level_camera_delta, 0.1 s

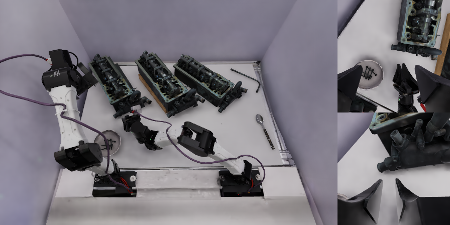R -240 891 471, -58 11 81, 79 33 52, 22. L -368 653 483, -26 80 55, 75 -19 64, 86. Camera 963, 0 87 49, 100 1 0

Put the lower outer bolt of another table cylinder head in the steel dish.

R496511516499504501501 L500500500500500500500
